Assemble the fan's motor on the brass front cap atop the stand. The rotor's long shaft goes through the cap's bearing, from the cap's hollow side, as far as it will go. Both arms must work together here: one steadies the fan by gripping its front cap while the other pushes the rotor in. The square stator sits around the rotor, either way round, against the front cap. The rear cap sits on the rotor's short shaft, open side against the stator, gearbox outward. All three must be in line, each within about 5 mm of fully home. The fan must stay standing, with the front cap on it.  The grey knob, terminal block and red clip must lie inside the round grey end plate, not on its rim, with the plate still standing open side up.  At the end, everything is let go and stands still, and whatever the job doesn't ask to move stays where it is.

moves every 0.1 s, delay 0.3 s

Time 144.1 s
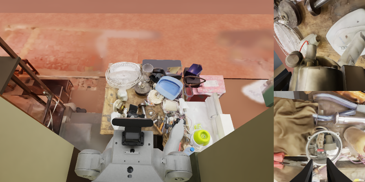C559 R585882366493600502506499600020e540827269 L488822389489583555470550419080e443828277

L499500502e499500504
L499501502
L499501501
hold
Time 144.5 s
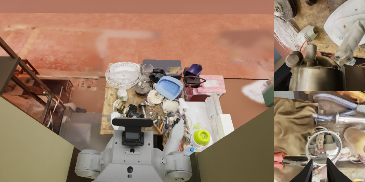C559 R585882366493600502506499600020e540827269 L486821388482582554468547418080e443827279

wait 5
L498499502
L495499503
L496499502e520501489
L494500502e526501484
L500500500500500500490
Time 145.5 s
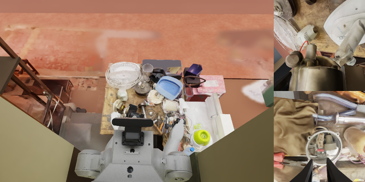C559 R585882366493600502506499600020e540827269 L485821389482582554468547418080e443827279

L500500500500500500490
L494499502
L493498503
hold
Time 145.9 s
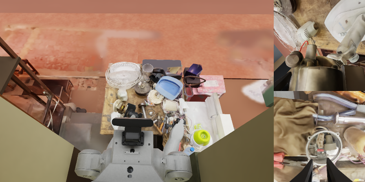C559 R585882366493600502506499600020e540827269 L483821390480581555467547418080e447828277

L502500500
hold
hold
hold
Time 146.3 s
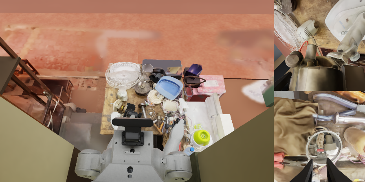C559 R585882366493600502506499600020e540827269 L481820391479580555468548418080e447828277

L499501500499501499490
L498502500498502498490
L499504501e515500492
L499504503e519499491
L503504501
L503505500
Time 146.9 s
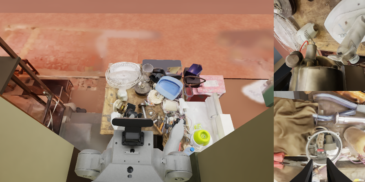C559 R585882366493600502506499600020e540827269 L480821392481581555466547419080e448828276

L501504501
L501504502
L501504503
L500503502e506500498
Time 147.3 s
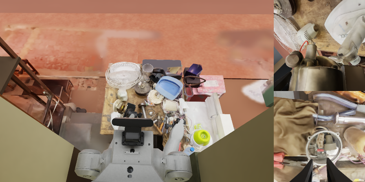C559 R585882366493600502506499600020e540827269 L481822392482582555467547418080e451827275

Le505500497
hold
hold
hold
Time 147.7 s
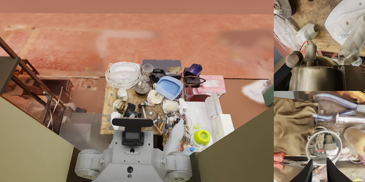C559 R585882366493600502506499600020e540827269 L481823393481582555467547418080e452827275

L498501501501498502490
L495500503501497503490
L494500504501496504490
L496499503501497502490
L497499503
